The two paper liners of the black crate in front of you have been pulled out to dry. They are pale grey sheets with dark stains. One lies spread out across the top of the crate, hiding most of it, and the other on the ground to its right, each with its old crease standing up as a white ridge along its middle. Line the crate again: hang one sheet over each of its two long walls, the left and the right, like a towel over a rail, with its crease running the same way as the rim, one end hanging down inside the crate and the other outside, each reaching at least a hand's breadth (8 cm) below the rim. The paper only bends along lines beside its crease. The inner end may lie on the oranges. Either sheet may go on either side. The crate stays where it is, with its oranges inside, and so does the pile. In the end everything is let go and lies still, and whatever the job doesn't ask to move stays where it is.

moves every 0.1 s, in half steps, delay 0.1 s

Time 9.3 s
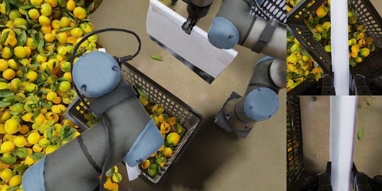C574 R544689369501600499560500580029 L481663285500600503595499531024

R452406409 L490508465503434503490
R455414414497498500490 L491506469503440503490
R465432433 L493506476501452501490
R469444442 L494504480501460501490
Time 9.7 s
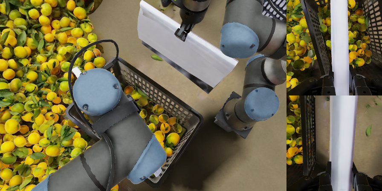C574 R535671351501600498558501581029 L479664279497600504572500569024

R481466465 L497502486501474501490
R487476473 L497502492501482501490
R494490489 L497500497500494500490
R497494494
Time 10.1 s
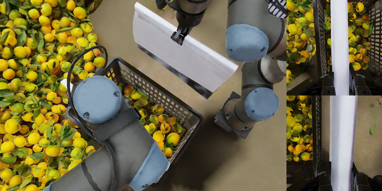C574 R532666346501600498558501581029 L479665277496600504563500578024

hold
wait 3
R496500493 L499504499
R493500490 L499506499
R481500476 L497512497
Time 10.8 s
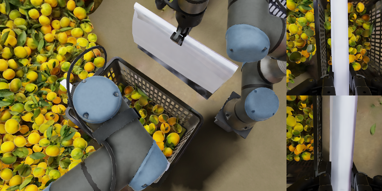C574 R532666345501600498558501581029 L478665277496600504563500578024

R474500466 L499514496
R460500450 L497520494
R454502441 L496524493
R441502426 L494530492
